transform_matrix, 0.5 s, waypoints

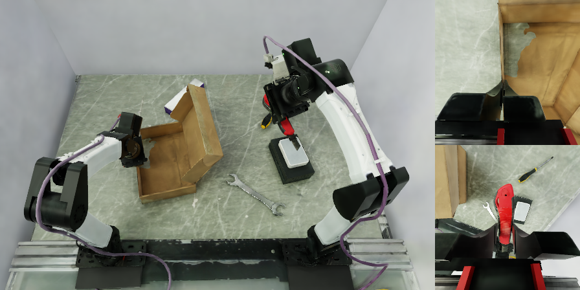R 313 -185 288, 43 21 -88, 45 -89 0, 34. L 298 263 42, 41 9 -91, 22 -98 0, 2. Camera -189 2 958, 52 -1 -85, -1 -100 1
right matrix: 0.786 0.447 0.427 0.313 0.394 -0.895 0.211 -0.185 0.476 0.003 -0.879 0.288; gripper: 0.034
left matrix: 0.884 0.218 0.414 0.298 0.198 -0.976 0.092 0.263 0.424 0.001 -0.906 0.042; gripper: 0.002

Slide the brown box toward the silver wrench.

right matrix: 0.786 0.447 0.426 0.313 0.394 -0.894 0.211 -0.185 0.476 0.003 -0.880 0.288; gripper: 0.000
left matrix: 0.827 0.416 0.378 0.286 0.379 -0.909 0.173 0.221 0.415 0.000 -0.910 0.044; gripper: 0.000
